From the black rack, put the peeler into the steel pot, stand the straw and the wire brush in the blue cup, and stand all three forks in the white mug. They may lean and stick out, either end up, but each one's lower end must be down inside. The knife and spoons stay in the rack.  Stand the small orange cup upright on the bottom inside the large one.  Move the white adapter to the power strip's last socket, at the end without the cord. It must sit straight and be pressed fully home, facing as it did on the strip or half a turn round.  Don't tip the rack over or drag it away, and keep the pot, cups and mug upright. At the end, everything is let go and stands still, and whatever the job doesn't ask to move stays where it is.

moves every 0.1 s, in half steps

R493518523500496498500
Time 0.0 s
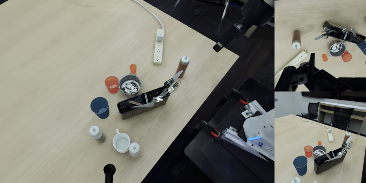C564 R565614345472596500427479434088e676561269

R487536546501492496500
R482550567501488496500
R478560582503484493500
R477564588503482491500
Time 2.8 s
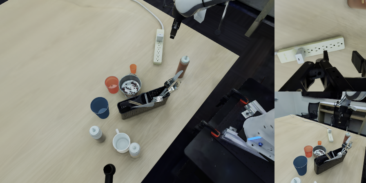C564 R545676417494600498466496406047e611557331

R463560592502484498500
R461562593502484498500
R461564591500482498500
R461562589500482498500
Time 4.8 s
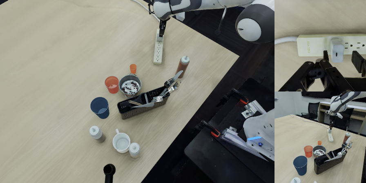C564 R535703446500600500484500401047e593587354

R498496512
R500494510
R500494510
R500496510
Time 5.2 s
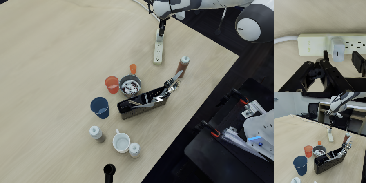C564 R535703447500600500486500401047e593588355

R499498508
hold
hold
hold
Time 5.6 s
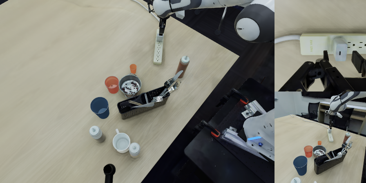C564 R535703448500600500486500401047e594589356

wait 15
R499504496
R497510496
R497512494
R495518495
R495524495
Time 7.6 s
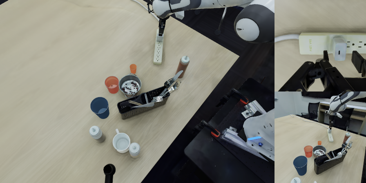C564 R535703447501600499487499401047e593589356

R495526497
R496528499
R496530501
R494526503
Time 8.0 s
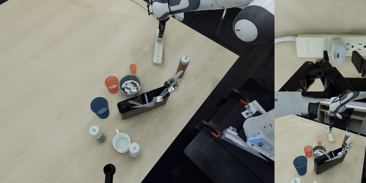C564 R535706446501600498487499401047e593590356

R492528503
R491528505
R491528505
R491528505
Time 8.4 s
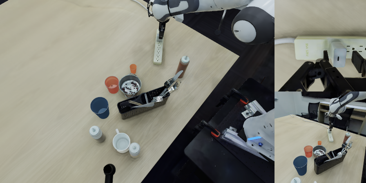C564 R535708446502600498487498401047e593591356

R489530508
R489528508
R489528506505500503488
R489530506505500503488
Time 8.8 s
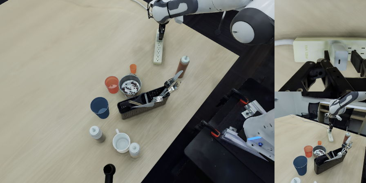C564 R535710446502600498487499401039e592592357

R491526505503500504491
R493528505
R493528505
R491524505
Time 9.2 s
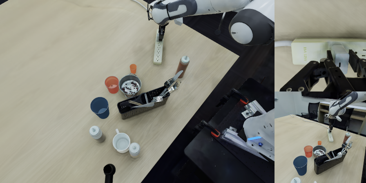C564 R536713446502600498487499401035e592593357

R491526505
R491528505503502506500
R491526505503502506500
R491522505
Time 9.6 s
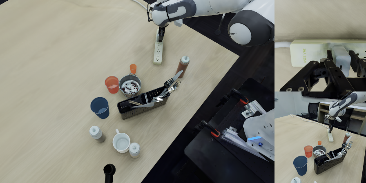C564 R535715446502600499487499401035e592594357

R491518505
R491514505
R491512505
R492510503
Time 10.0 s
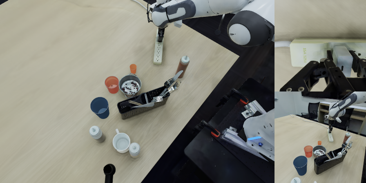C564 R535716446501600500487500401035e591595358

R496508501
R498508502500502502494
R498510502500502502494
R498514502
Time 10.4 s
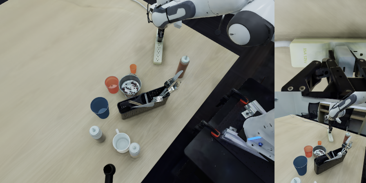C564 R535717447500600500487500401029e591595358

R496516503
R497518505
R497518507
R500500500
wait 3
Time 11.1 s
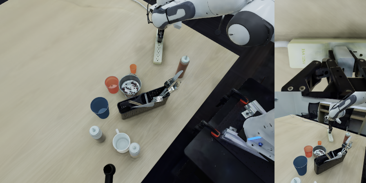C564 R534718446500600500487500401029e591596358

R500500500500500500472
R500500500500500500472
R500500500500500500475
R500500500500500500478
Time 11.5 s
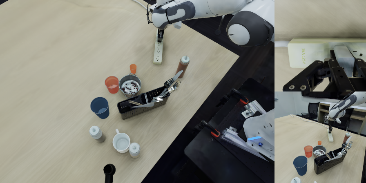C564 R534718446500600500487500401023e591596358

R500500500500500500478
R500500500500500500478
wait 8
R504502497504500499490
R505502495508500499490
R507502491514500498490
R508504489518500495490
R510504486523500494490
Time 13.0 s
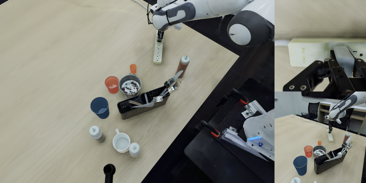C564 R534718447499600505487505401023e591594357

R512506486527500492490
R512506486529500492490
R512506486531500491490
R512506486531500491490
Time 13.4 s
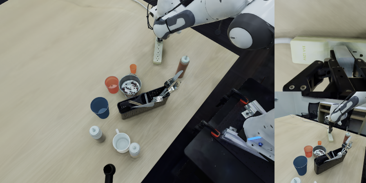C564 R534717446501598518487517402023e588591352

R512506486531500491490
R511488490523500492490
R509470493513500494490
R507462491495500497490
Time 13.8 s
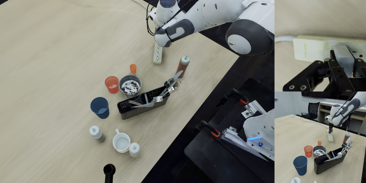C564 R534716446502596527487527405023e585589348

R506456489484500498490
R506454485468500501490
R502454484454498503490
R498458486454498505490
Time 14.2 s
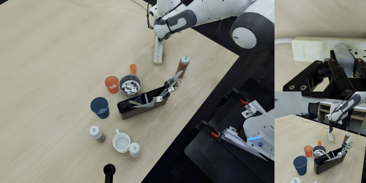C564 R535713444502599514485514402023e589587350

R495464491460496506490
R491476493474496504490
R489486494484496502490
R489494494490494500490
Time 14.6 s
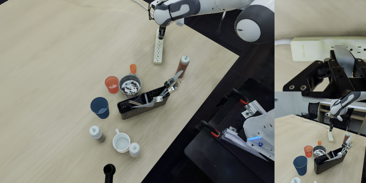C564 R535709444500600502485502401023e593588354

R489498494494494499490
R491498495494496499490
R495496497496496499490
R496494501
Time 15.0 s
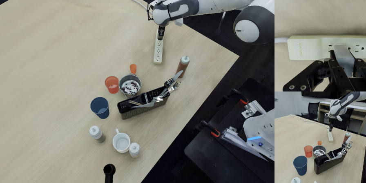C564 R534709443500600501486501401023e592589355

R498494500
hold
hold
hold
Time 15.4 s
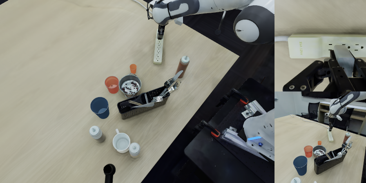C564 R534709443500600500487500401023e592589355

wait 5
R498500470
R495500440
R494500422
R496498404
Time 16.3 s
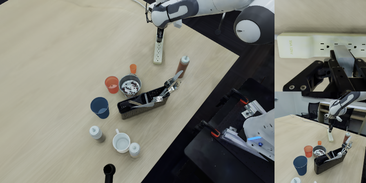C564 R532711438500600498489498401023e592588353

R498492393
R503488396504506499490
R507486400504506499490
R511486411504506499490
